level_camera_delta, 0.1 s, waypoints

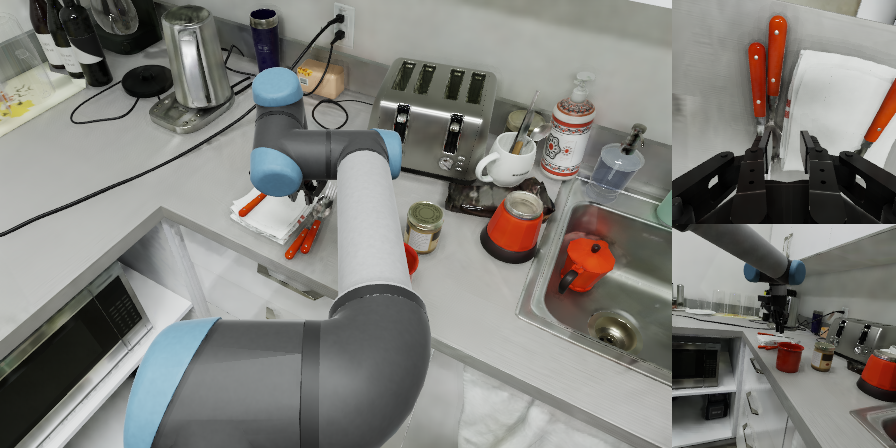R -67 663 698, 7 98 19, -94 1 33, 26. Camera 754, 1 73 68, 100 -1 0

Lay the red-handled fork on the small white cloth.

R525491492500494501500
